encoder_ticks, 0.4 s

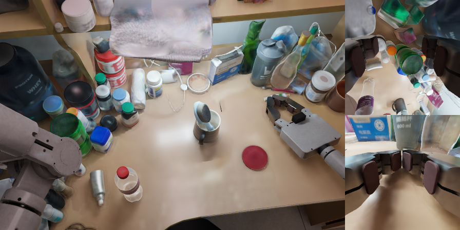R joints -20 69 70 91 -34 -103 11, 594 -426 20, 92 25 -31, 25 -97 -4, 15. L joints 12 108 63 101 -121 143 -40, 441 436 249, 28 0 -96, 96 -2 28, 102. Camera 71 50 991, 46 -7 -88, -15 -99 0
1825,2832,2842,3087,1664,873,2174,15,2182,3274,2769,3197,672,3673,1598,102

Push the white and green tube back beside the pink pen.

1829,2836,2847,3079,1668,881,2175,15,2182,3274,2769,3197,672,3673,1598,102
